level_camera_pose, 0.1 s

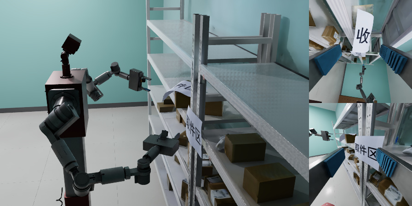R 82 709 1495, 42 0 91, 91 0 -42, 61. L -41 698 2285, 79 12 -60, 10 -99 -7, 74. Base. Head 0 34. Camera 768, 0 34 94, 100 0 0
R520677624542500591591500458061 L490675821579512440510401493074 B500500500 E500500

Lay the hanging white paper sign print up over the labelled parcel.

R520677624542500591591500458060 B510499500 E500499
